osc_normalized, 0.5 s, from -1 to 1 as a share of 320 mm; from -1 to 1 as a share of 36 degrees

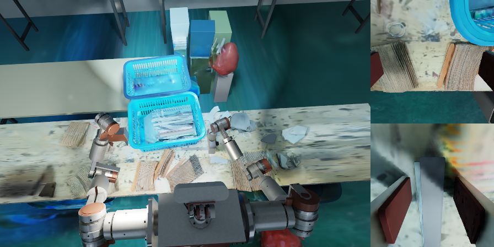R 516 -147 12, 0 0 -100, -100 4 0, 37. L 473 428 261, 2 0 -100, 0 -100 0, 84. Camera -82 42 1402, 51 -1 -86, -6 -100 -2

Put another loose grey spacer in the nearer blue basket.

[-0.004, 0.003, 0.000, 0.001, 0.003, 0.006, 0.45, 0.000, 0.000, 0.000, 0.000, 0.000, 0.000, -1.00]
